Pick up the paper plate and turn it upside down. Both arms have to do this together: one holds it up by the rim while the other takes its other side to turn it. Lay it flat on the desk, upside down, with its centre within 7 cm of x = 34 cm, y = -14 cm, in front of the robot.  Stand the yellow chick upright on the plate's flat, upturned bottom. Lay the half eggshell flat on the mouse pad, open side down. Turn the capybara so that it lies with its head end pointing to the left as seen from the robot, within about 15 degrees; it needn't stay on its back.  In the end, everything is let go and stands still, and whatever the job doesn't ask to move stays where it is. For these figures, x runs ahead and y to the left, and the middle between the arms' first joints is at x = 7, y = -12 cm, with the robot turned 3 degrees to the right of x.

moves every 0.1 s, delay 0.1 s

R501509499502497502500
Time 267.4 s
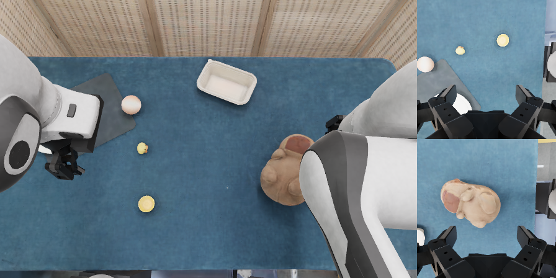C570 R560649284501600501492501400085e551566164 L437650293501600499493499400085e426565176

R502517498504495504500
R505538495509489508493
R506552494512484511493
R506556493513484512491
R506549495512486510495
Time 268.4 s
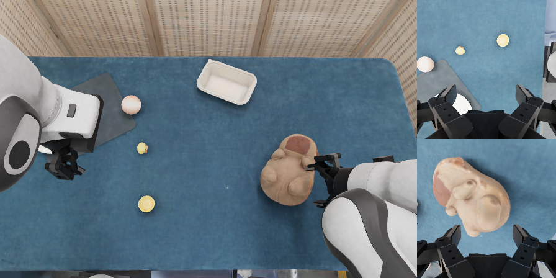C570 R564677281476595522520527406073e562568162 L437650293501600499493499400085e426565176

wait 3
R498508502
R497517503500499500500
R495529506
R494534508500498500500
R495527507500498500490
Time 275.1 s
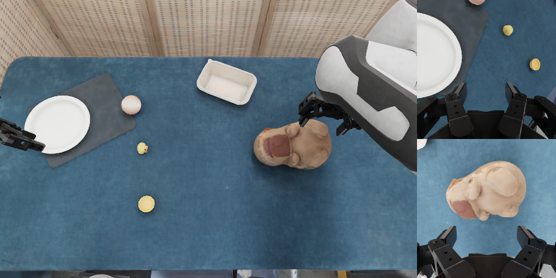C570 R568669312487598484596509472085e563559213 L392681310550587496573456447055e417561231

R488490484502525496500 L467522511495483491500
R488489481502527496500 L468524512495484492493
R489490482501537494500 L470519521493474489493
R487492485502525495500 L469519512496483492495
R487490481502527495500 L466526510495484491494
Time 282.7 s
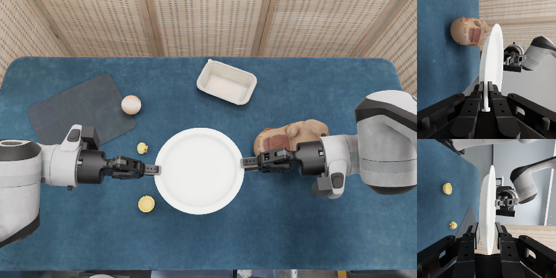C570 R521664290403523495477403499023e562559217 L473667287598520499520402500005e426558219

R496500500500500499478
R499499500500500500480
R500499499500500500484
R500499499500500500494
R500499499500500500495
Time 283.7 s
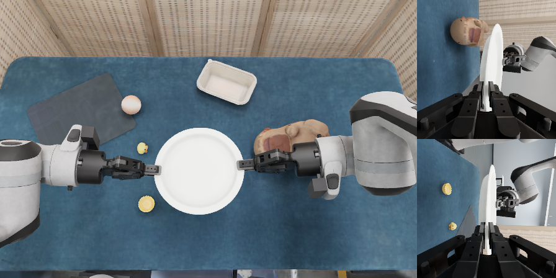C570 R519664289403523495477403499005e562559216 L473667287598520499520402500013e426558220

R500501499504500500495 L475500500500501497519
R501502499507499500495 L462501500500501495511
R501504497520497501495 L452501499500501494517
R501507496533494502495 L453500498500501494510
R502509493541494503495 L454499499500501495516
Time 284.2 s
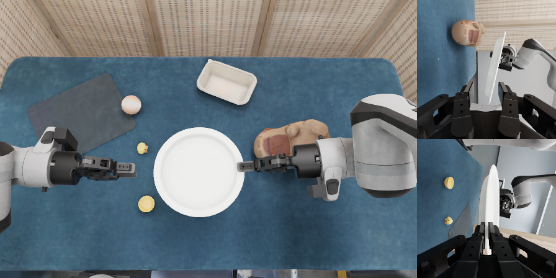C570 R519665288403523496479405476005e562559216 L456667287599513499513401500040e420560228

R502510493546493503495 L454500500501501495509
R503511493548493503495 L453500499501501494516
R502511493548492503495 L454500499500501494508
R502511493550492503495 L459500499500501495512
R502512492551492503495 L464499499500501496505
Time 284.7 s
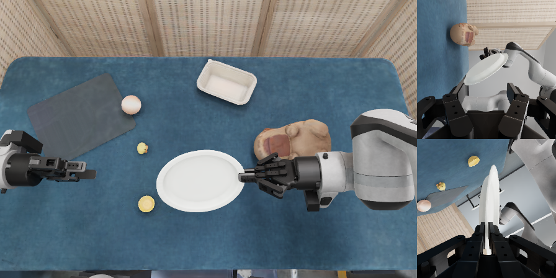C570 R520669284402520500491456411005e562559218 L432667287600503499503400500061e410565240

R503512491552491502495 L477500499500501497506
R503513490553491502495 L485501500
R503515489554490500495 L495501500
R503516488555490500495
R503516487556490499495
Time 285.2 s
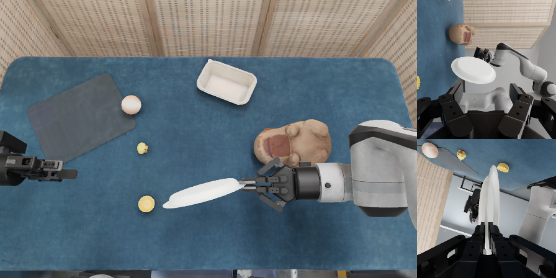C570 R521675280402517501506540409005e561561224 L423667287600499499499400501068e405569245

R504517487557490499495
R504518486557490498495
R504519486557490498495
R503526488547491497495
R502533491538493497495
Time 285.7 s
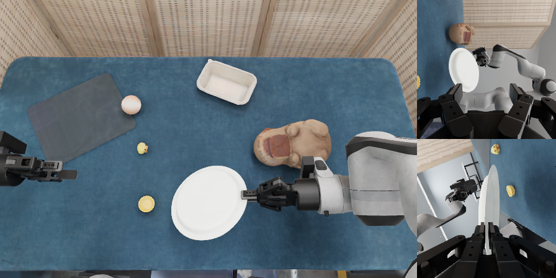C570 R523682274402519502518595474005e561562228 L423667287600499499499400500068e405569245

R500542496519496495495
R499545500504499494495
R499539504501500493495
R499534503500501494495
R499531501500500492495
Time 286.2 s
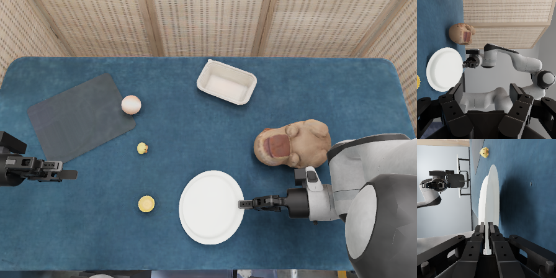C570 R523702272404529502529596500005e557569244 L423667287600499498499400500068e405569245

R499530501500500491495
R498525502500500488514
R499523501500500485505
R499519500500500484508
R497511500500501488500
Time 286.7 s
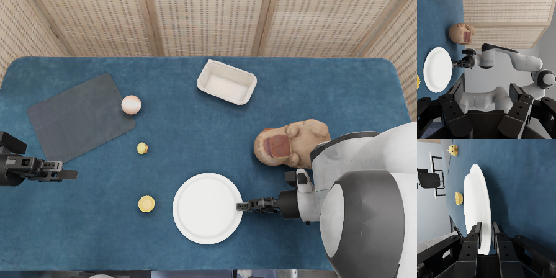C570 R524715272413549501549587500014e553571246 L423667287600499498499400500068e405569245

R500508500500501491500
R500506500500500494500
R499503501
hold
hold
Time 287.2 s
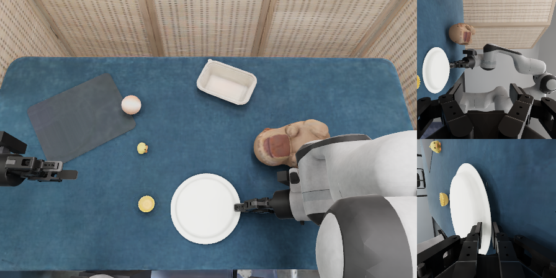C570 R523718272419559501559581500015e551568242 L423667287600499498499400500068e405569245

hold
R504500500
R509500500500501499500
R516494500499502497500
R519488500498502495500
R506472503497506493515
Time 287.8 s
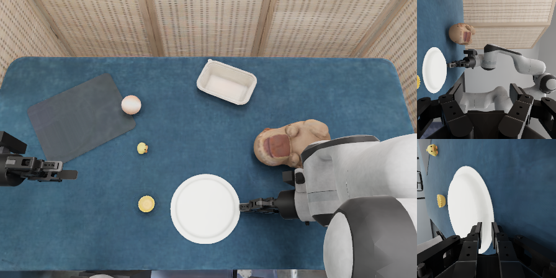C570 R528717273421561503561579498015e552566238 L423667287600499498499400500068e405569245

R494462506495510491515
R469468512493513488520
R454481519492515486510
R442493524491515485516
R441493527491516485507
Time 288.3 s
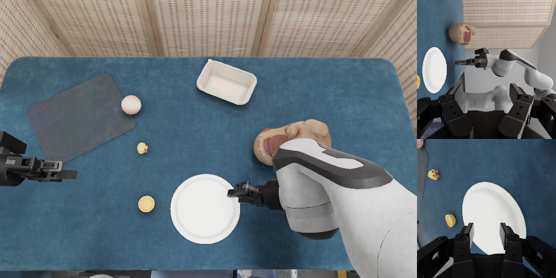C570 R516704279436576511572564474038e556558212 L423667287600499498499400500068e405569245

R445492531492517485513
R446495529492516485506
R446499529491516485509
R455499527492514488500
R463500523494512490500e479508518
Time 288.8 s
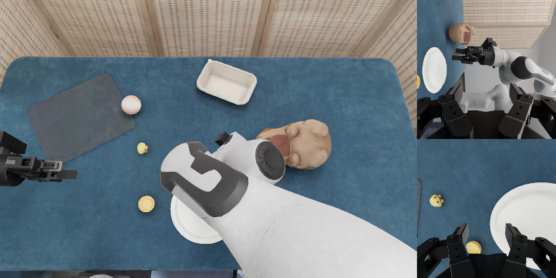C570 R490701293460590513574541446055e542560218 L423667287600499498499400500068e405569245

R461502522494512490500e479509519
R465504519496510490500
R466505522495511490500
R473504519496509492500
R463506525494511489500
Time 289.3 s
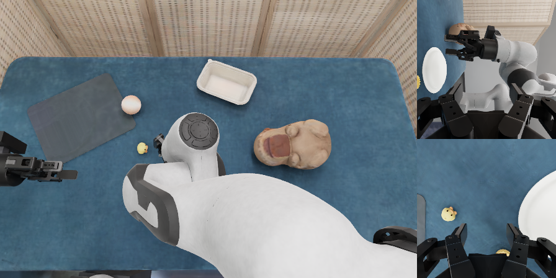C570 R473702302476596511567525430056e531565226 L423667287600499498499400500068e405569245

R455509531492515486500
R450511535492515485500
R456510532494513488500
R477506520496508493500
R487501513497504495500
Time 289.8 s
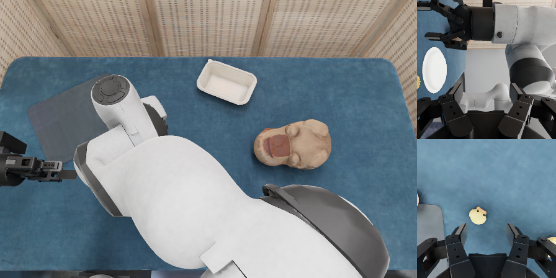C570 R452706316497600503551503414056e513577236 L423667287600499498499400500068e405569245

R495500504499502497500
R498501501
hold
hold
hold
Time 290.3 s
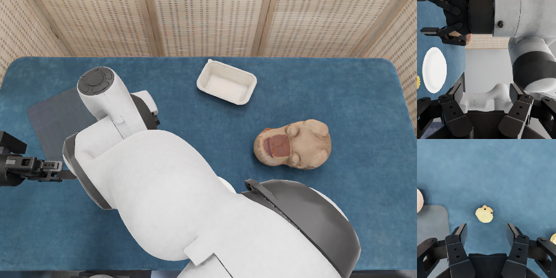C570 R449706318501600501549500413056e509581238 L423667287600499498499400500068e405569245

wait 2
R500508501
R501516502
R501528503
R500534503
R498528503
R498519502
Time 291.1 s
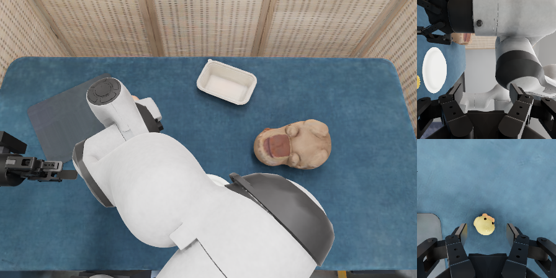C570 R451718319502600501549500413056e506585240 L423667287600499498499400500068e405569245

R497508501
R498505500
R499503501499500501460
R499502501499500501460
R499500501499500501460
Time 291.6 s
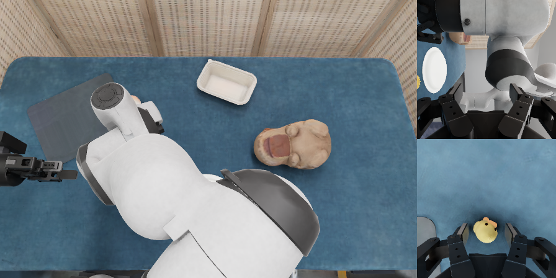C570 R450722319501600501549500413047e505588242 L423667287600499498499400500068e405569245

R499500499500500501460
R499501499499500500468
R499501499499500500473
R499501499499500500473
R499501500500500500473
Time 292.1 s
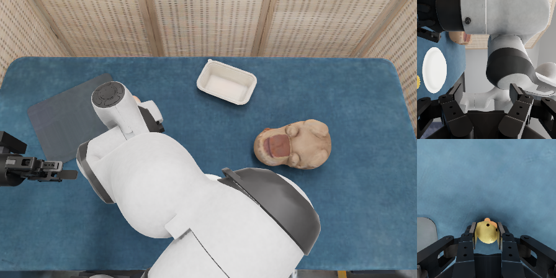C570 R450722319501600501549500413027e505588242 L423667287600499498499400500068e405569245

R499489500
R499478500
R512468489500504500490
R527468478500507500490
R543482462500511499490
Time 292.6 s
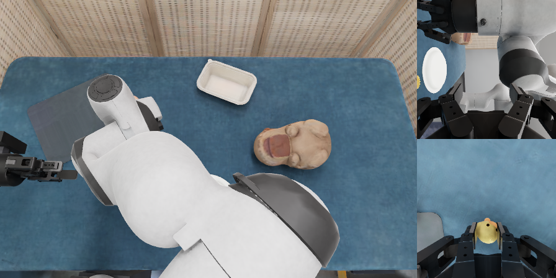C570 R452713317500600500545500411027e509582239 L423667287600499498499400500068e405569245

R549492456501514499490
R552497453501515499490
R552495454502515500490
R551492455501515500490
R551493454501514500490
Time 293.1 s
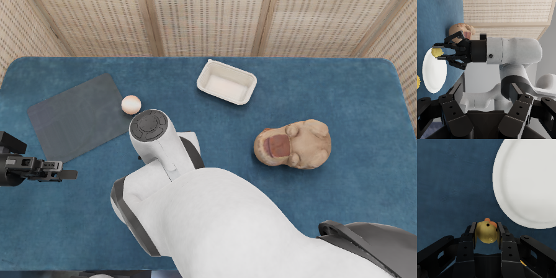C570 R477709294501600500520500402027e525567225 L423667287600499498499400500068e405569245

R548496456501513500490
R545498459501513500490
R528509474501509500490
R513519489501504500490
R502521501
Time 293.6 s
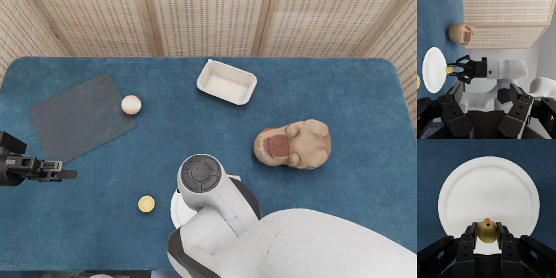C570 R498710275501600500499500400027e544559217 L423667287600499498499400500068e405569245

R499517501
R498506500
R500503500
hold
hold
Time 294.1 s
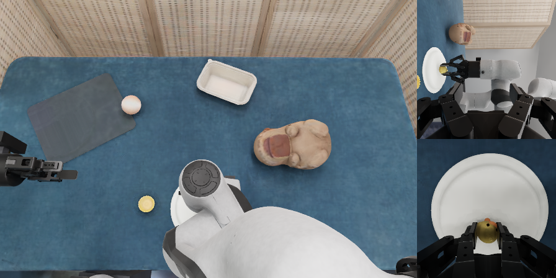C570 R498716275501600501498501400027e535561220 L423667287600499498499400500068e405569245

hold
hold
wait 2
R500500500499500500520
R500499500499500500520
R498482500500499500528
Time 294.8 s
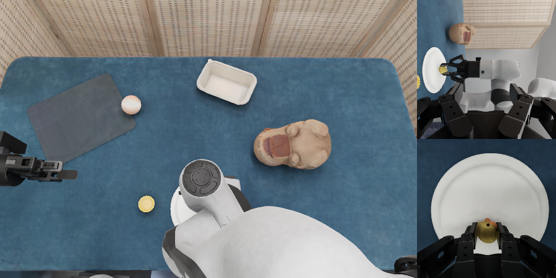C570 R498716275501600500498500400031e536561220 L423667287600499498499400500068e405569245

R497464499500499501519
R477465498499492503513
R459481498498484505500
R437502500498479505507
R431506500498477506500
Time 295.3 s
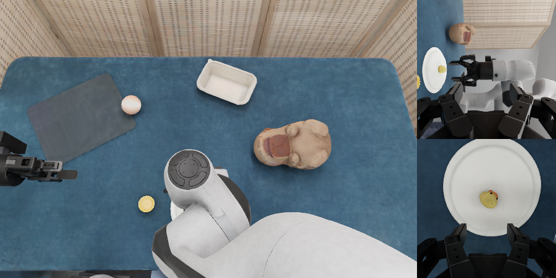C570 R485704275496600500516500401058e544559215 L423667287600499498499400500068e405569245

R438503503497479507507
R447502502497481506500
R464502502498487504500
R477502501499493502500
R494501500499497501500
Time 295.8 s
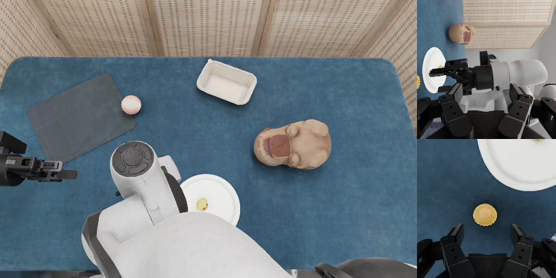C570 R457706275487599494548501412065e525565219 L423667287600499498499400500068e405569245

hold
hold
hold
hold
hold
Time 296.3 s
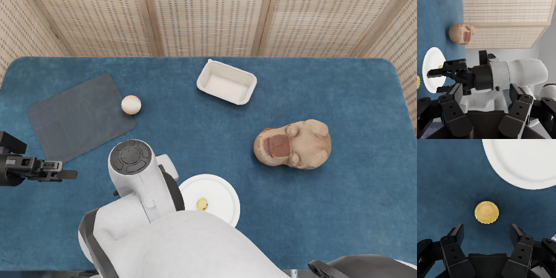C570 R456706275487599493549501413065e523565219 L423667287600499498499400500068e405569245

hold
R500507500
R500515500
R500528501
R498534501
R498528501
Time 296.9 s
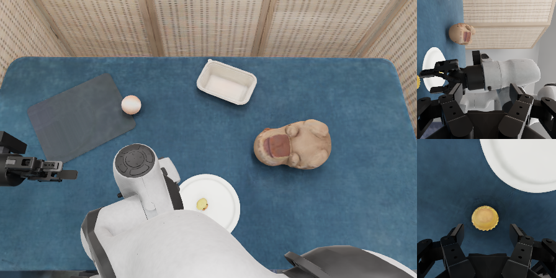C570 R457714275487599493549500413065e519568221 L423667287600499498499400500068e405569245

R498519502
R498509502500500500496
R499507501500500500495
R498504501501500500460
R499502501501500500460
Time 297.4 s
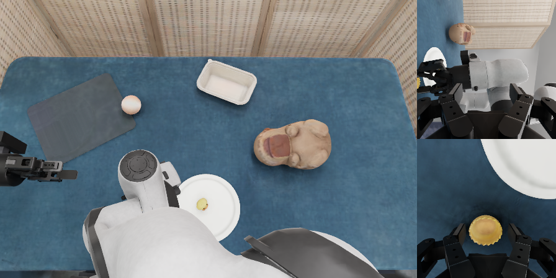C570 R457721275487599493549500413058e513572224 L423667287600499498499400500068e405569245

R500500501500500500460
R500501500500500500460
R500501500500500500460
R500501500500500500460
R500492500500500500460
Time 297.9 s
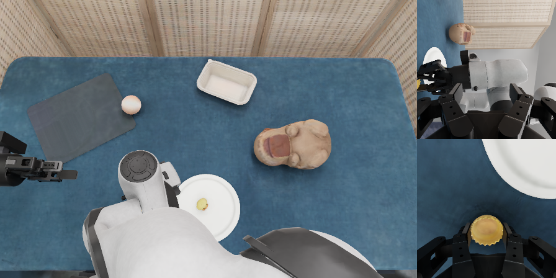C570 R456721275487599493549500413042e514572224 L423667287600499498499400500068e405569245

R500483500
R499464501499501503490
R499454501498502506490
R496457504495505517490
R492466505493507525490
